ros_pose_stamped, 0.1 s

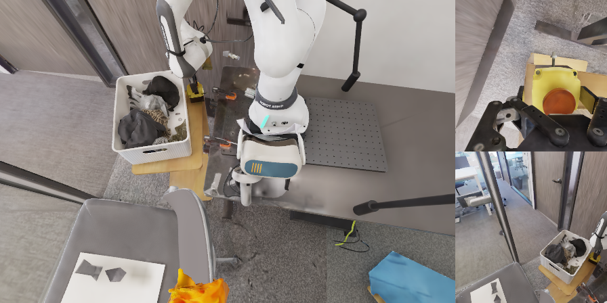R 348 -194 94, -9 -4 -99, -34 94 0, 84. Camera 72 482 935, 7 -39 -92, -99 -17 0
pose: {position: {x: 0.3477, y: -0.1942, z: 0.0942}, orientation: {x: 0.172, y: -0.984, z: 0.011, w: 0.050}}
gripper: {position: 0.0836}

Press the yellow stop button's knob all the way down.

pose: {position: {x: 0.3480, y: -0.1869, z: 0.1372}, orientation: {x: 0.173, y: -0.985, z: 0.002, w: 0.024}}
gripper: {position: 0.0492}
